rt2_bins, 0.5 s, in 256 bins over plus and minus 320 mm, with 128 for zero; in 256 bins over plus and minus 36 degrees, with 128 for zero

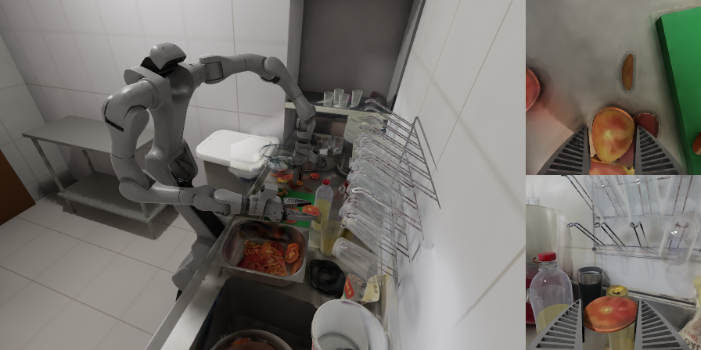R 573 -51 211, 90 40 -18, 41 -91 0, 68. L 432 389 19, -3 -13 -99, -23 -96 13, 60. Camera 656 -802 878, -28 77 -56, 94 34 0

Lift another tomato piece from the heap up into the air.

0 135 114 128 128 129 115 123 128 128 128 128 128 129 158
